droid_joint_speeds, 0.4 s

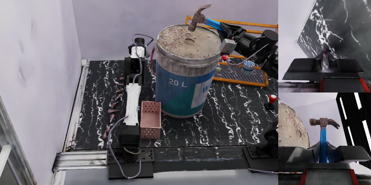R joints 54 54 61 9 2 -84, 232 -55 487, 60 76 27, -9 -27 96, 25. L joints -6 156 142 -42 -16 42, 620 310 20, 55 22 -80, -51 -67 -54, 14. Camera -738 297 997, 76 -3 -65, -4 -100 0

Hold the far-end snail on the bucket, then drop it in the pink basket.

[0.02, 0.01, -0.01, 0.01, 0.01, -0.01, 1.00, 0.00, 0.00, 0.01, -0.01, 0.00, 0.00, 1.00]
